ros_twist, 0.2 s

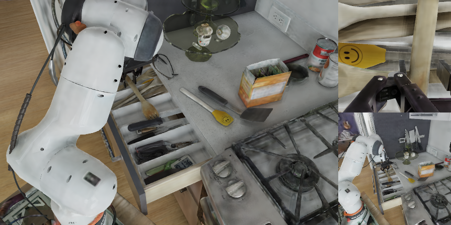R 518 363 -111, -1 -4 -100, -94 34 0, 42. Camera -99 -367 762, 51 42 -75, 65 -76 1

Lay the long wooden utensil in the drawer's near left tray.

twist: {linear: {x: 0.001, y: -0.002, z: -0.001}, angular: {x: 0.00, y: 0.00, z: 0.00}}
gripper: {position: 0.042}
